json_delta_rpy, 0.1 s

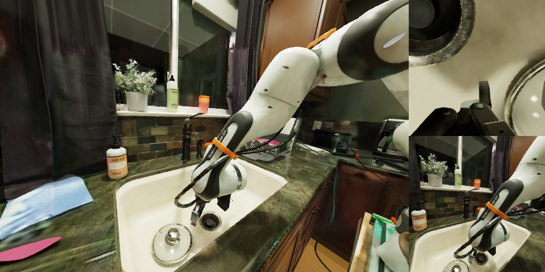R 496 360 -155, 13 15 -98, -61 79 4, 46. Camera 118 598 305, 81 -54 -21, -54 -84 6

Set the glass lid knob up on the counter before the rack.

{"arm": {"position": {"x": -2.0, "y": 12.3, "z": 5.3}, "rotation": {"roll": -0.1, "pitch": 0.4, "yaw": -3.9}}}
